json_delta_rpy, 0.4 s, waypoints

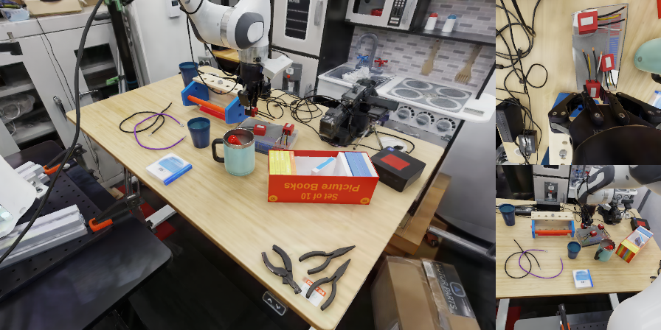R 693 -30 91, -3 2 -100, -98 -19 2, 31. Camera 55 -589 533, 58 52 -63, 66 -75 -1

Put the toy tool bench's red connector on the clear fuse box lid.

{"arm": {"position": {"x": 7.4, "y": 0.3, "z": -31.4}, "rotation": {"roll": -1.1, "pitch": -1.5, "yaw": 0.8}, "grip": 0.00}}
